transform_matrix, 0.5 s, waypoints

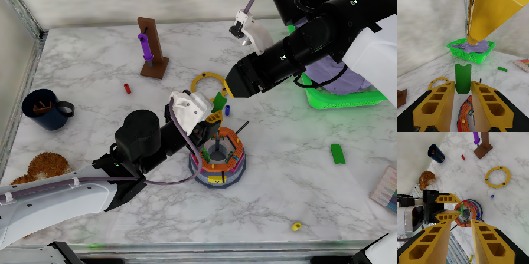R 322 -46 244, 12 61 -78, 64 -65 -41, 32. L 311 -2 181, 66 -73 -17, -75 -66 -8, 25. Camera -4 8 696, 45 4 -89, -1 -100 -5
right matrix: 0.761 0.637 0.118 0.322 0.450 -0.650 0.612 -0.046 0.467 -0.413 -0.782 0.244; gripper: 0.032
left matrix: 0.057 -0.751 0.658 0.311 -0.180 -0.656 -0.733 -0.002 0.982 -0.076 -0.172 0.181; gripper: 0.025

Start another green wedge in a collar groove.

right matrix: 0.760 0.636 0.132 0.326 0.447 -0.659 0.605 -0.038 0.471 -0.401 -0.786 0.241
left matrix: 0.049 -0.753 0.657 0.312 -0.172 -0.654 -0.737 -0.002 0.984 -0.077 -0.162 0.188; gripper: 0.000
